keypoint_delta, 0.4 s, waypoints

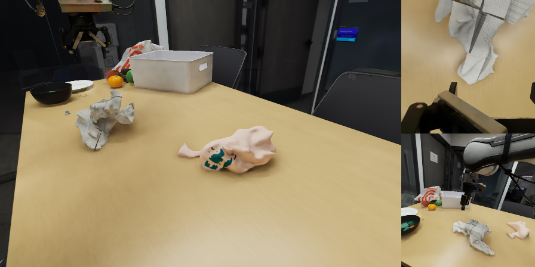R -385 127 816, -1 100 -1, -84 -1 -54, 88. Camera 344, -2 46 89, 100 3 0

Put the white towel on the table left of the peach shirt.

done
